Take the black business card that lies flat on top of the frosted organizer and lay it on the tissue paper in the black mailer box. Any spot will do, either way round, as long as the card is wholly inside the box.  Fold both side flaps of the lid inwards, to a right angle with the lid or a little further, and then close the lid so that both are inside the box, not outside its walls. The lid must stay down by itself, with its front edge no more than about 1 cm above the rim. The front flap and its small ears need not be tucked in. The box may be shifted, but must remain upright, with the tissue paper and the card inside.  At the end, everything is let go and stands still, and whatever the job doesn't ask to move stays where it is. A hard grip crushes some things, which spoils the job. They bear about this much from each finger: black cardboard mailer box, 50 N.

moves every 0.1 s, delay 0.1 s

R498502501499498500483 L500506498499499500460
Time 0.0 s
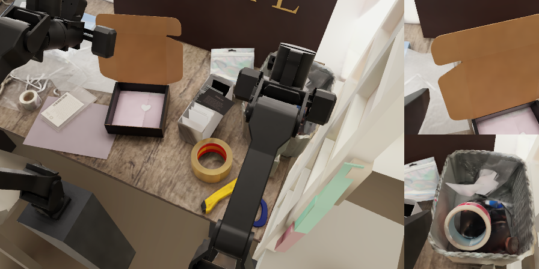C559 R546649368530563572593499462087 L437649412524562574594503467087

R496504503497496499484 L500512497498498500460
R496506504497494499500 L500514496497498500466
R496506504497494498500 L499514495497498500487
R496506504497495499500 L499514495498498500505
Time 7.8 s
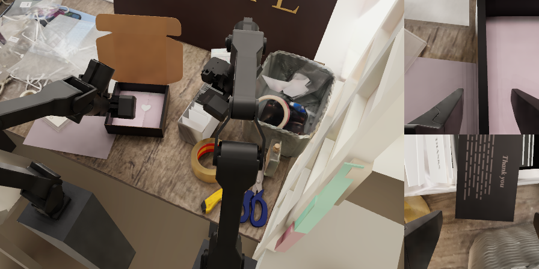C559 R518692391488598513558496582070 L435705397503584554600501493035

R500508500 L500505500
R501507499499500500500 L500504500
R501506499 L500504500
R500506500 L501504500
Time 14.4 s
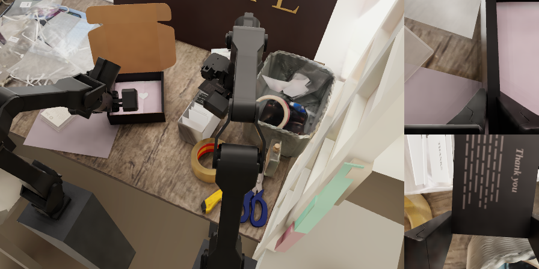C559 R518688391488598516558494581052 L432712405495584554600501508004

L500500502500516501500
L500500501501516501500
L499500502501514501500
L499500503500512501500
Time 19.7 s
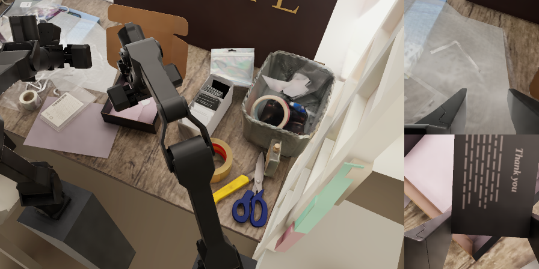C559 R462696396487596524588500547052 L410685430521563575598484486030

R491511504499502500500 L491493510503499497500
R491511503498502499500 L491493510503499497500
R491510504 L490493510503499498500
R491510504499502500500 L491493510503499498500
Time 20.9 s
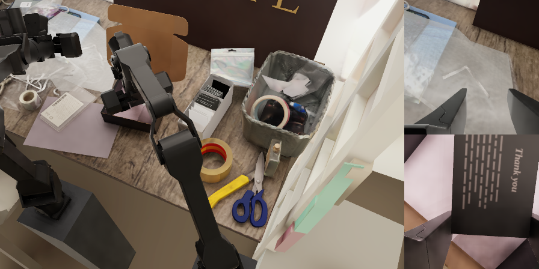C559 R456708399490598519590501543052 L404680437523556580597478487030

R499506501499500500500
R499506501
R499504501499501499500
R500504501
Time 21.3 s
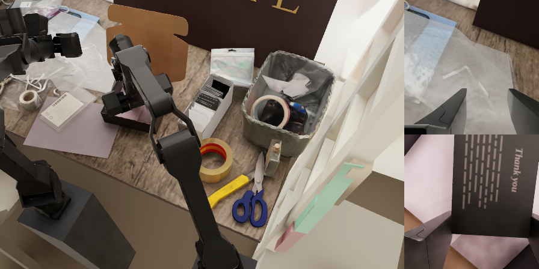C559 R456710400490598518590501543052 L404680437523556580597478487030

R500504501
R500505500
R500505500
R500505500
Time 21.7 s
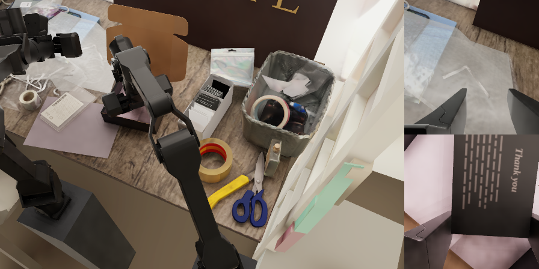C559 R456712400491598517590501543052 L404680437523556580597478487030

R499506501
R500506500
R500505500499500500500
R500505500
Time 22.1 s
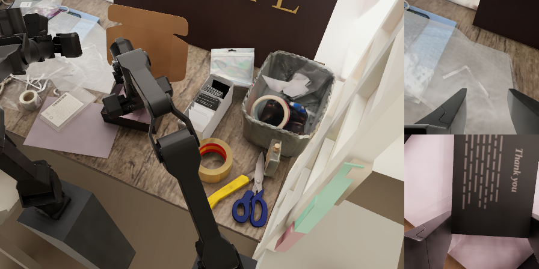C559 R456714400491598517590501543052 L404680437523556580597478487030

R499502501
hold
hold
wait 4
R500494499501500500515 L500500500500500500470
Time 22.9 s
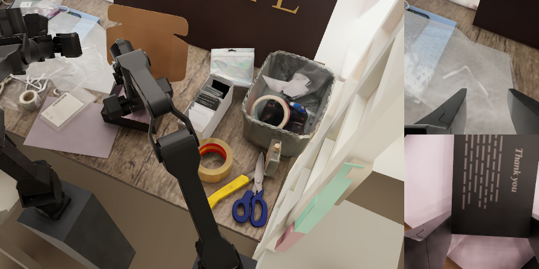C559 R456715400491598517590501543052 L404680437523556580597478487030

R500488498502500501515 L500500500500500500470
R501487498502500501508 L500500500500500500485
R502486498503500502500
R503487498504500502500
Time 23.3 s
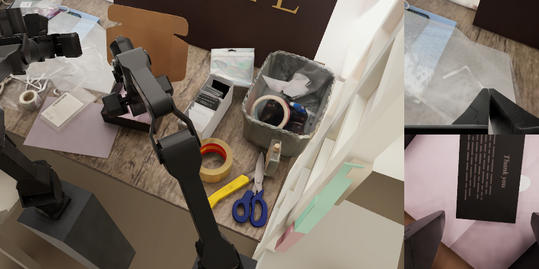C559 R456711399490598519590501543066 L404680437523556580597478487000

R504486497504500502500
R505485498504500502500
R505486498504500502500
R504485498504501503500
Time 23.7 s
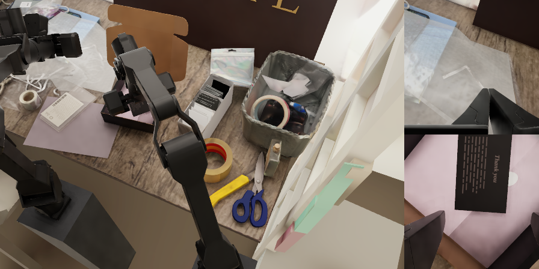C559 R458706399488596524591501542066 L404680437523556580597478487000

R503488498503501502500
R506491500503501503500
R510493502504501504500
R513493503505501504500
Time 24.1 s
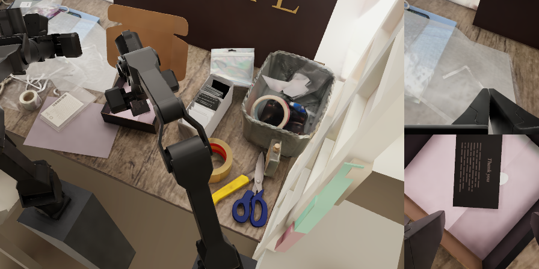C559 R460701398485594529591502541066 L404680437523556580597478487000

R513492503506502504500
R512492503506502504500
R511492503505502504500
R511492503505501504500
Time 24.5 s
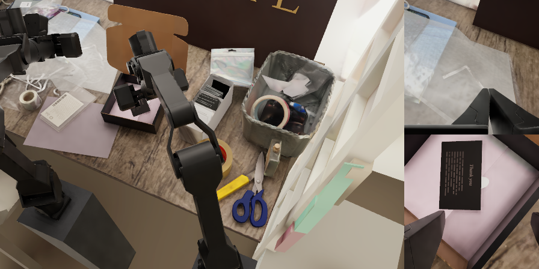C559 R465698400480591537592504539066 L404680437523556580597478487000

R513494503505502504500
R513494504505502504500
R513493504505502504500
R513493503505501504500
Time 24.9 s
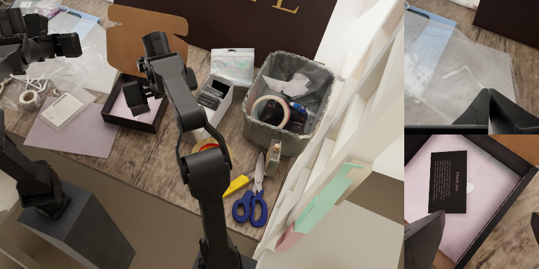C559 R470696401476587543593507537066 L404680437523556580597478487000

R512494503505501504500
R512495503505502504500
R513494504505502505500
R513494504505502505500
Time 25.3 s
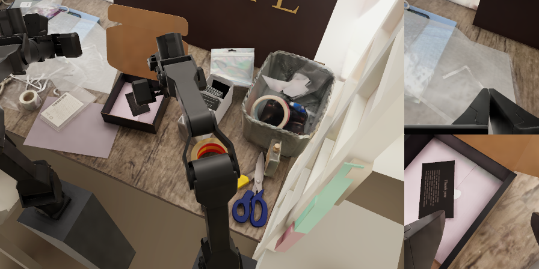C559 R475693403473582550593510535066 L404680437523556580597478487000

R513494504505502504500
R513494503505502504500
R512494503505501504500
R512494504505501504500 L506501500500501500500
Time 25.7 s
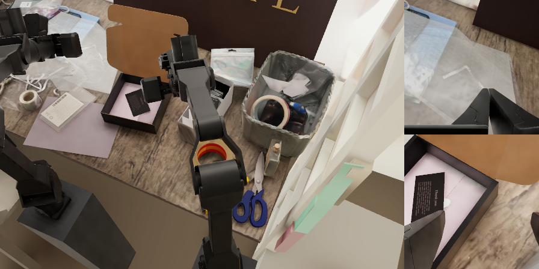C559 R481691404469577556593513533066 L404680437523556580597478487000

R513494504505502504500 L511502499500503500500
R513493503505502504500 L514503499500504500500
R512494503505502504500 L513503499500504500500
R511494503505501504500 L513502500500503500500
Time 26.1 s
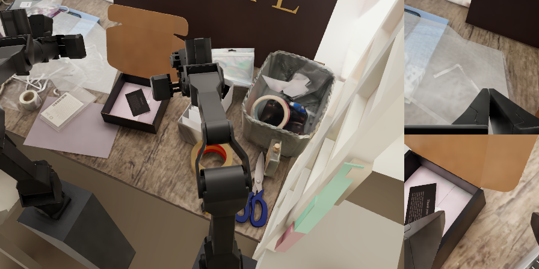C559 R486689406467571562593516532066 L408681437526556579596478484000

R510495503504501504500 L511503500500503500500
R508495503503501503500 L509502499
R507496502503501502500 L508502499500502500500
R507496501503501502500 L508503499
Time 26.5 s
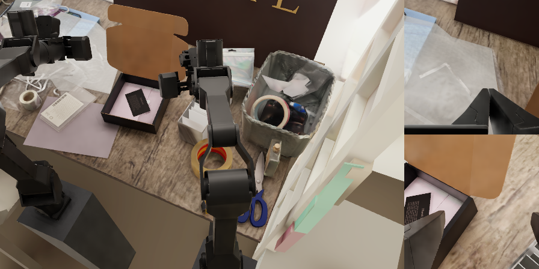C559 R490687407465566566593519531066 L412682436529556578596478480000

R507497502503501503500 L508501500500502500500
R507497502502501503500 L506501500500502500500
R505498501 L505501500
R504498501502501501500 L505501500500502500500
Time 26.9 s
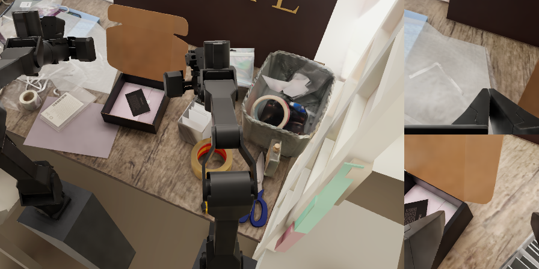C559 R493686408464563569593521530066 L415682436531556577595478478000

R504497501 L506501499
R504497501502501502500 L504500500
R504497501 L505501500500501500500
R503498501502500502500 L504501500
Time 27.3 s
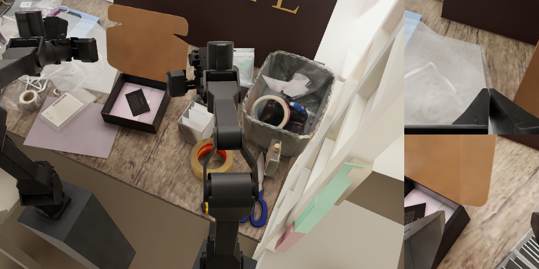C559 R494685408463561571593522530066 L417683436533556576595478476000

R503498501 L504501500501502500500
R504498501502501501500 L504501499
R504496501 L504501499
R504498501501500501500 L504501500499501500500
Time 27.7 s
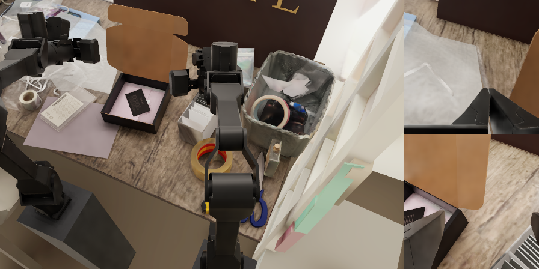C559 R496685409463558572593523530066 L419683436534555576594478474000

R504497502502500502500 L504501500
R503498501 L504500500500501500500
R502499500 L504501500
hold
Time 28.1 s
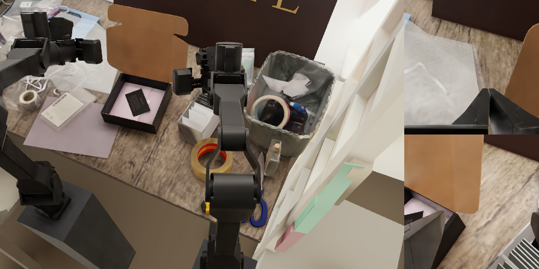C559 R498684409462556574593524530066 L420683436535556575594478473000

hold
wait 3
L502503494499500502536
L504505489497501504536
L505507487496501504528
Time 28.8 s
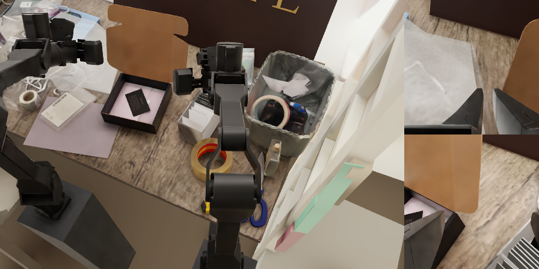C559 R498684409462556573593524529066 L421684435535557575594479473019

L505506488496500504506
L505506488496499504500
L505506487496500504500
L503505490497500503500
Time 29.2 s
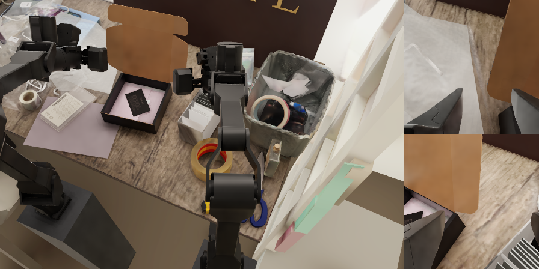C559 R498684409462556573593524529066 L423687430531563571595483473036

L504505490498500503500
L505506489497500504500
L505507487496500504500
L505506487496500504500
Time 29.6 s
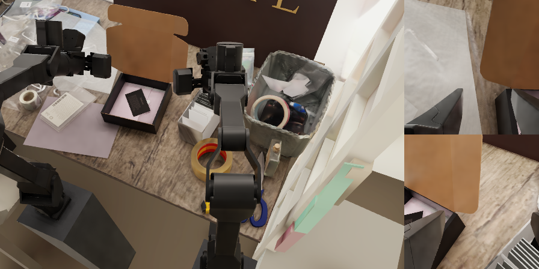C559 R498684409462556573593524529066 L425689425528567568596486474036

L505507487496500504500
L505506488497500504500
L504505490497499503500
L504505490497499503500
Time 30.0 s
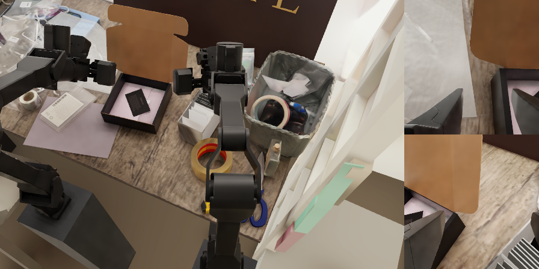C559 R498684409462556573593524529066 L427692420525572565596490474036

L504506489497500504500
L505506488497500504500
L505506487496500504500
L505506487496500504500
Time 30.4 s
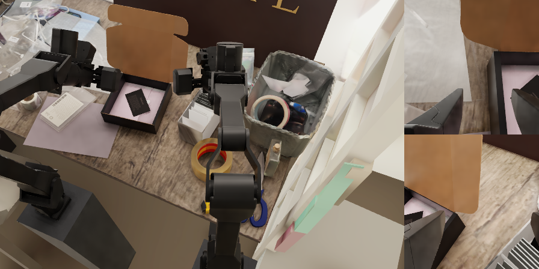C559 R498684409462556573593524529066 L429694416521576562597494475036

L505507487496500504500
L504505490497500503500
L503506492498500503500
L503509492498500503500
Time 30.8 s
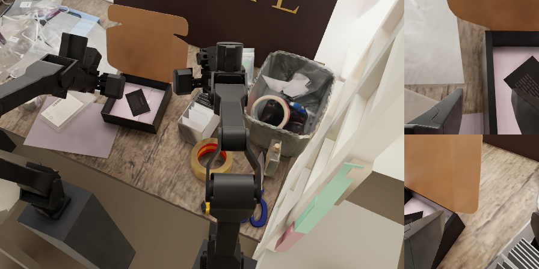C559 R498684409462556573593524529066 L431696411517580558597497475036

L504512490497500503500
L504511491497500503500
L503510491497500503500
L502507494498500502500
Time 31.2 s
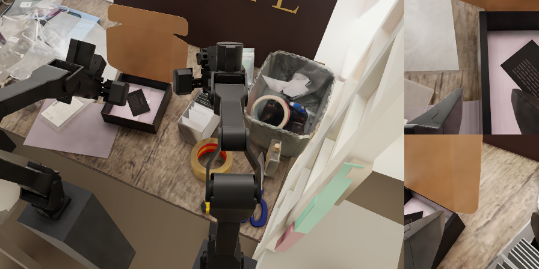C559 R498684409462556573593524529066 L433700408514582555597500474036

L501508497
L500509499
L500509500
L499508501
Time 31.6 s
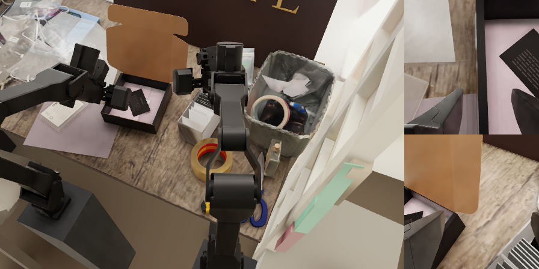C559 R498684409462556573593524529066 L433704406513583554597501474036

L499507501
L500506500
L500506500
L500505500
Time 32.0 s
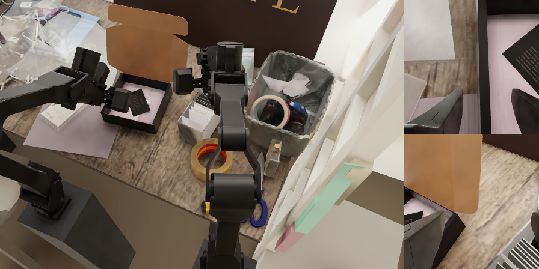C559 R498684409462556573593524529066 L433706407513583554597501475036

L500504500
L500505500
L499505500
L499504501
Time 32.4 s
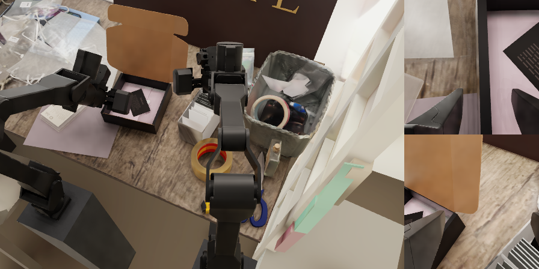C559 R498684409462556573593524529066 L433708406513583554597501474036

L500505500
L500505500
L500505500
L500504501
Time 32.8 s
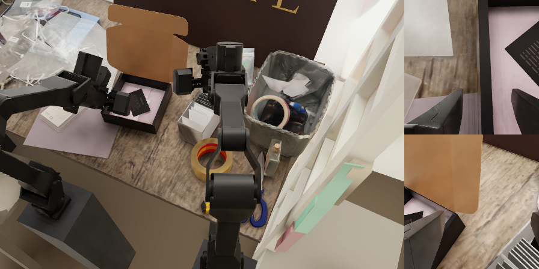C559 R498684409462556573593524529066 L433710407513583554597501475036

L500505500
L500504500
L499503499
L499500500
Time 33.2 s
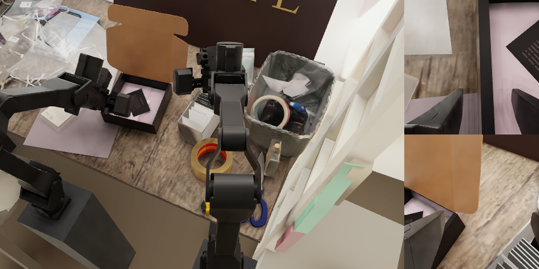C559 R498684409462556573593524530066 L433712407513583554597501474036

hold
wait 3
L500500500500500500495
L500500500500500501495
L500500500500500501494
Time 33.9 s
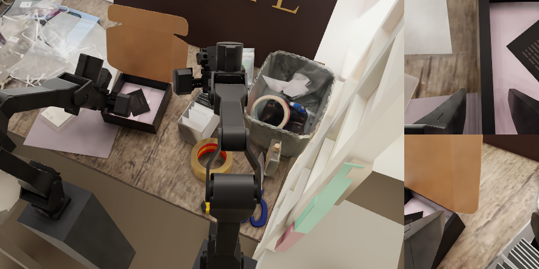C559 R498684409462556573593524530066 L433712407513583554597501475031

L500500500500500500494
L500501500500500500494
L500501500500500500494
L500501500500500500495
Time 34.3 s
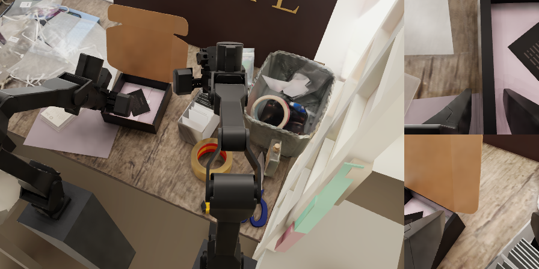C559 R498684409462556573593524530066 L433712407512583554597502475020

L500500499499500500494
L500500500500500500494
L500499501500500500495
hold
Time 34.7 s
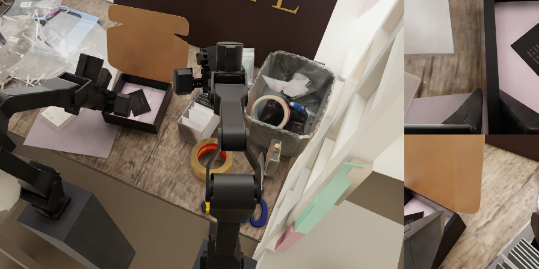C559 R498684409462556573593524530066 L433712407512583554597502475009

hold
hold
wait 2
L500500498500492499500
L499500496500485499500
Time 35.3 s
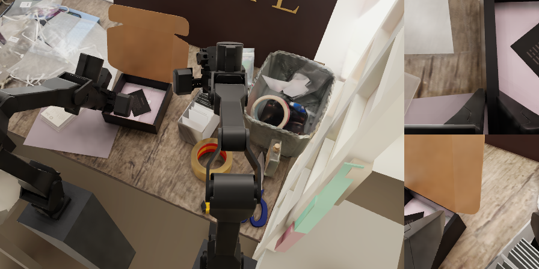C559 R498684409462556573593524530066 L433712407512584554597502476006

L498501497500488500500
L498501497500488500500
L498501496499485500500
L499500498500488500500
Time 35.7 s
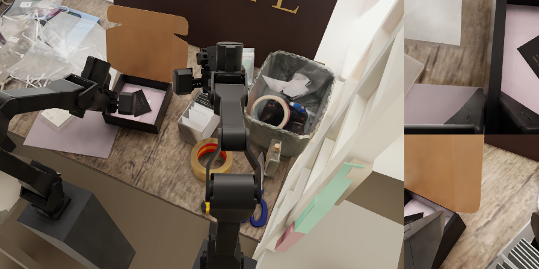C559 R498684409462556573593524530066 L433712406503583555600501493007

L499500500500496500500
hold
hold
hold
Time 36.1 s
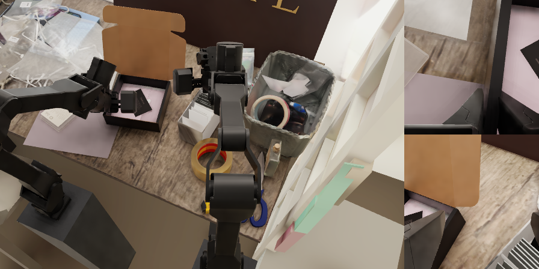C559 R498684409462556573593524530066 L432712405499584555600501501007

hold
L498500500500495500500
L497500499500491499500
L496500499500489499500
L496500500500489500500
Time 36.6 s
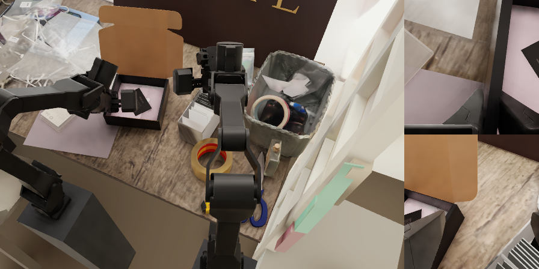C559 R498684409462556573593524530066 L432712405495584555600500508007

L498499501500493500500
hold
hold
hold
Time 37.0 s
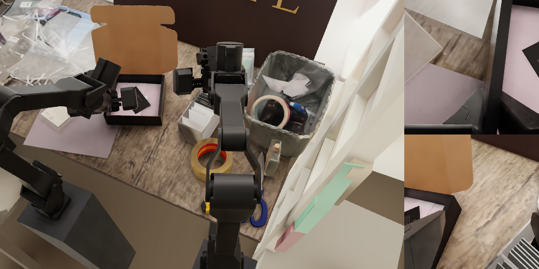C559 R498684409462556573593524530066 L431712405491584554599500517007

hold
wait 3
R500500500501501501460 L500494500500500500518
R500500500501501501460 L500488500500500500518
R499501500500500500460 L500485500500501500508
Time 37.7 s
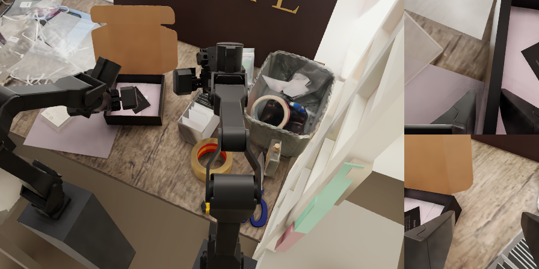C559 R498684409462556574593524529040 L431710405491584554599500517022

R500501500499500500471 L499486499
R501500500500500500492 L499487500
L497489503502501499500
L495488506503502498500
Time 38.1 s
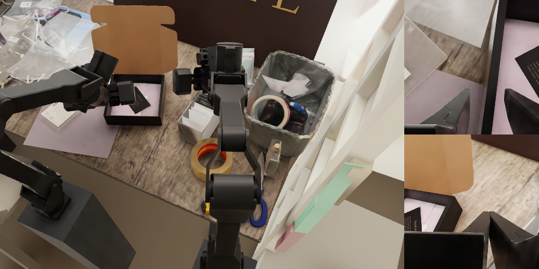C559 R497684409462556574592524529000 L430705405491584554599500516026

L493489507504503498500
L493489508504503498500
L493489508504503498500
L494489507503503498500
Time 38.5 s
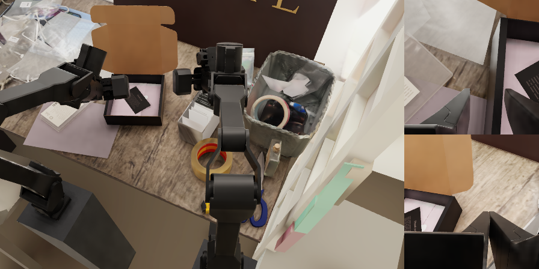C559 R498684409462556574593524529000 L428700408496581559599497512026

L496493504502502498500
R498501504 L495494506503503498500
R496501508 L493494508504503498500
R496501510501499500500 L492493510505504498500
